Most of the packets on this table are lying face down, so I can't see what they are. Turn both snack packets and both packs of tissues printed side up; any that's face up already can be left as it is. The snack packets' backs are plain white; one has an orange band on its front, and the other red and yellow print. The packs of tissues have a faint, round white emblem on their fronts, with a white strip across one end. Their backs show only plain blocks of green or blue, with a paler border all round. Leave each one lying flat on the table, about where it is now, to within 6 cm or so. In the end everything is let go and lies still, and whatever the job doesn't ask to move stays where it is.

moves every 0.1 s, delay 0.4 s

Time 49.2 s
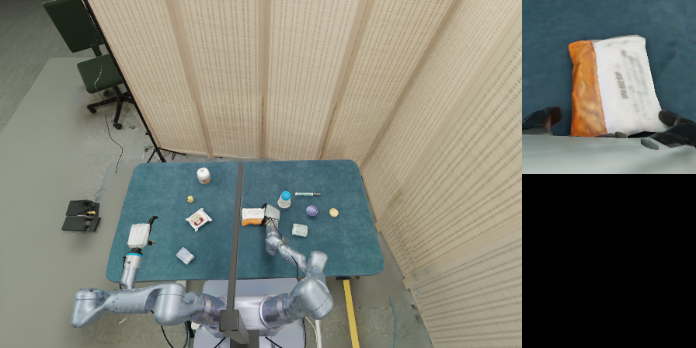C557 R504846409438578504508501600095e556778325 L383798370530581551511444582097e370732285

R522452491500501495500e526472516
R513470496
R505491500
hold
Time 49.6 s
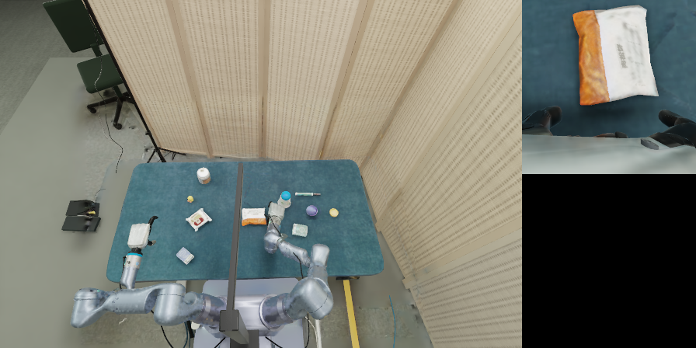C557 R514837407456590503507500600095e559773330 L383798370530581551511444582097e370732285

hold
hold
hold
hold
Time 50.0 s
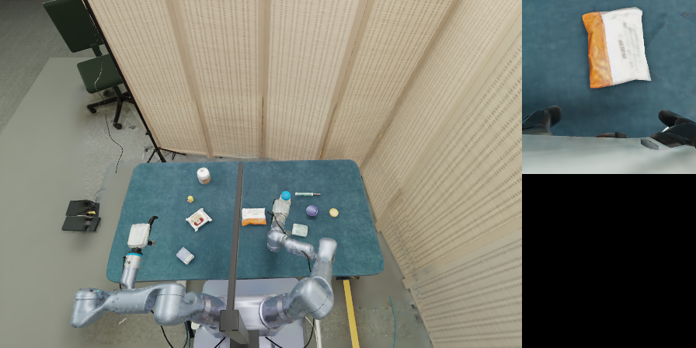C557 R518827406459591503508500600095e565767334 L383798370530581551511444582097e370732285

hold
hold
hold
hold
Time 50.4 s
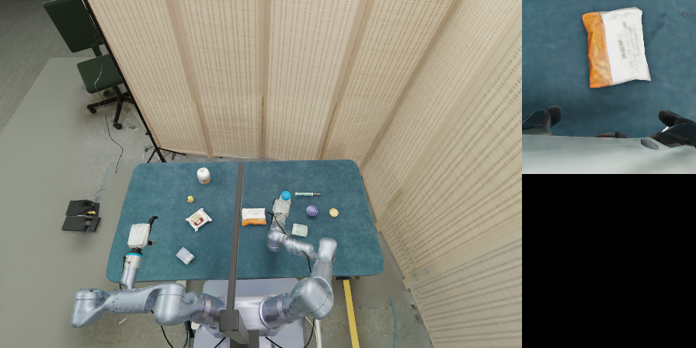C557 R518827406459591503508500600095e565767334 L383798370530581551511444582097e370732285

hold
hold
hold
hold
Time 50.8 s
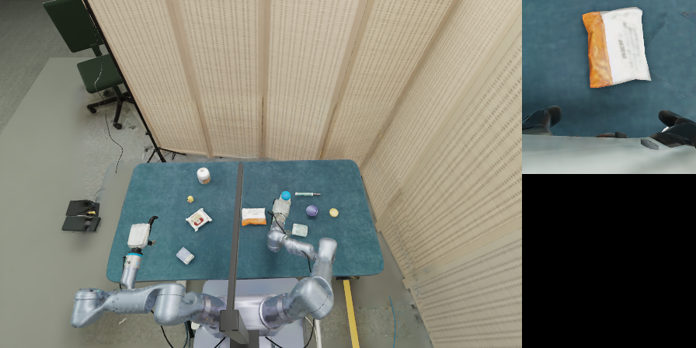C557 R518827406459591503508500600095e565767334 L383798370530581551511444582097e370732285

done
